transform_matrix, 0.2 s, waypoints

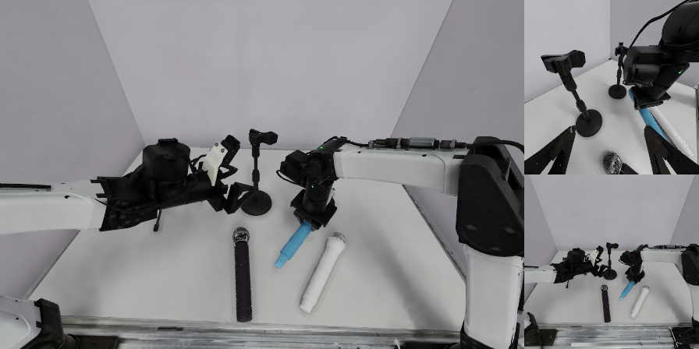R 292 -127 78, 8 -2 -100, 61 79 3, 34. L 299 55 235, 59 -74 -33, -78 -62 0, 89. Camera -90 6 592, 76 0 -65, 2 -100 1
right matrix: -0.788 0.610 0.080 0.292 0.611 0.792 -0.021 -0.127 -0.076 0.032 -0.997 0.078; gripper: 0.034
left matrix: 0.203 -0.785 0.585 0.299 -0.255 -0.620 -0.742 0.055 0.945 0.001 -0.326 0.235; gripper: 0.089

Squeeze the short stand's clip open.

right matrix: -0.852 0.484 0.198 0.289 0.500 0.865 0.034 -0.161 -0.155 0.128 -0.980 0.112; gripper: 0.000
left matrix: 0.202 -0.785 0.585 0.299 -0.254 -0.619 -0.743 0.055 0.946 0.001 -0.325 0.236; gripper: 0.088
